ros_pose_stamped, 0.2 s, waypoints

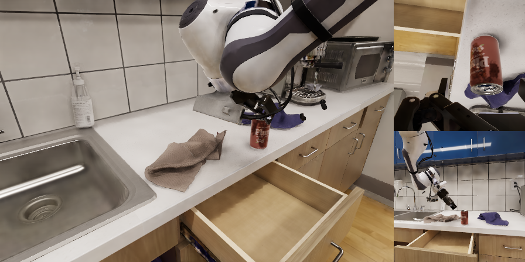R 638 -89 309, 1 -65 -76, 100 8 -5, 87. Camera 282 413 542, 71 -58 -41, -64 -77 -1
pose: {position: {x: 0.6378, y: -0.0887, z: 0.3092}, orientation: {x: 0.630, y: 0.695, z: -0.252, w: 0.239}}
gripper: {position: 0.0866}

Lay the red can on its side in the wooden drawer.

pose: {position: {x: 0.6628, y: -0.0923, z: 0.3219}, orientation: {x: 0.657, y: 0.651, z: -0.271, w: 0.268}}
gripper: {position: 0.0868}
